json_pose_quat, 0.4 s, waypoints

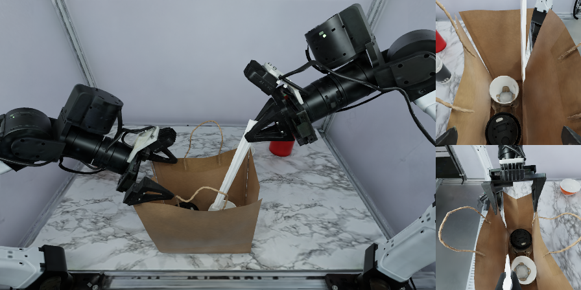R 117 -58 425, -7 83 -55, 100 4 -5, 5. L 121 103 310, 8 -81 -58, -100 -7 -4, 94. Camera -176 7 647, 77 -1 -64, 0 -100 2
{"right": {"position": [0.117, -0.058, 0.425], "rotation": [0.358, -0.618, -0.627, -0.310], "gripper": 0.005}, "left": {"position": [0.121, 0.103, 0.310], "rotation": [0.300, 0.645, -0.612, 0.347], "gripper": 0.094}}

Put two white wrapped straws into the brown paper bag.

{"right": {"position": [0.121, 0.031, 0.280], "rotation": [0.286, -0.660, -0.662, -0.210], "gripper": 0.002}, "left": {"position": [0.122, 0.107, 0.303], "rotation": [0.299, 0.660, -0.605, 0.330]}}
